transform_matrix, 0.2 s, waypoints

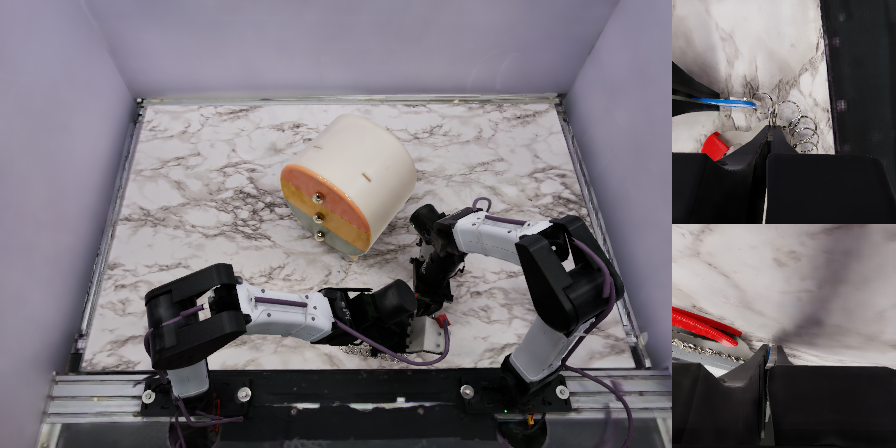R 154 -127 15, -25 29 -92, -17 -95 -26, 4. L 94 -97 32, -2 -68 -73, -98 15 -11, 3. Camera -164 38 965, 49 0 -87, -1 -100 0
right matrix: 0.953 -0.170 -0.252 0.154 -0.092 -0.952 0.293 -0.127 -0.290 -0.256 -0.922 0.015; gripper: 0.004
left matrix: -0.182 -0.983 -0.022 0.094 -0.715 0.148 -0.683 -0.097 0.675 -0.109 -0.730 0.032; gripper: 0.003

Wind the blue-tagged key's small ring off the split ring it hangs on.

right matrix: 0.954 -0.162 -0.254 0.158 -0.082 -0.951 0.298 -0.125 -0.290 -0.263 -0.920 0.015; gripper: 0.000
left matrix: -0.178 -0.982 -0.069 0.096 -0.549 0.157 -0.821 -0.097 0.817 -0.108 -0.567 0.030; gripper: 0.000
